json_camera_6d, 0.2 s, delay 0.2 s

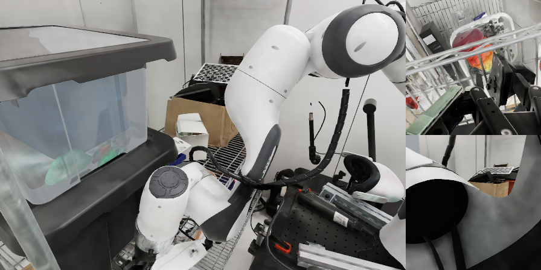R -151 349 614, -26 78 57, -70 25 -67, 42. Camera 650, 0 -87 -49
{"arm": {"position": [-0.151, 0.349, 0.614], "rotation": [0.668, 0.571, -0.477, -0.697, 0.253, -0.671], "gripper": 0.042}}

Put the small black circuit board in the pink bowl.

{"arm": {"position": [-0.155, 0.351, 0.613], "rotation": [0.668, 0.579, -0.467, -0.689, 0.246, -0.682], "gripper": 0.042}}
